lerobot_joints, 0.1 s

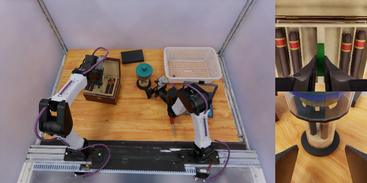R joints 27 126 39 86 -13 0, 417 -53 57, 77 64 -3, 64 -77 0, 84. L joints -8 92 70 -33 0 0, 387 247 132, 56 -9 -82, -15 -99 0, 12. Camera -167 0 976, 50 3 -86, 2 -100 -2
{"right_j1.pos": 26.7, "right_j2.pos": 125.8, "right_j3.pos": 38.7, "right_j4.pos": 85.9, "right_j5.pos": -13.1, "right_j6.pos": -0.2, "right_grip.pos": 99, "left_j1.pos": -8.5, "left_j2.pos": 92.2, "left_j3.pos": 70.0, "left_j4.pos": -32.8, "left_j5.pos": 0.0, "left_j6.pos": 0.1, "left_grip.pos": 14}

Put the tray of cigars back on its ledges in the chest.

{"right_j1.pos": 26.7, "right_j2.pos": 125.8, "right_j3.pos": 38.7, "right_j4.pos": 85.9, "right_j5.pos": -13.1, "right_j6.pos": -0.2, "right_grip.pos": 100, "left_j1.pos": -8.4, "left_j2.pos": 93.1, "left_j3.pos": 67.1, "left_j4.pos": -28.4, "left_j5.pos": 0.2, "left_j6.pos": 0.1, "left_grip.pos": 0}
